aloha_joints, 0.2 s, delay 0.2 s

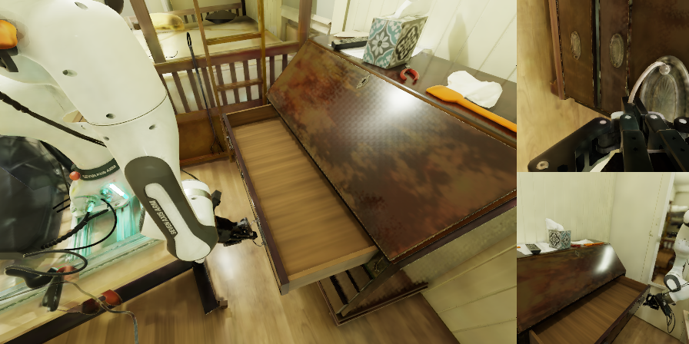R joints -60 42 5 -137 134 137 -91, 333 -309 30, 69 -11 -71, 70 -12 70, 6. Camera 253 -628 667, 25 65 -72, 90 -44 -8
[-1.046, 0.732, 0.085, -2.392, 2.346, 2.397, -1.593, 0.06]

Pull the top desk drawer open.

[-1.056, 0.723, 0.086, -2.405, 2.347, 2.393, -1.612, 0.00]
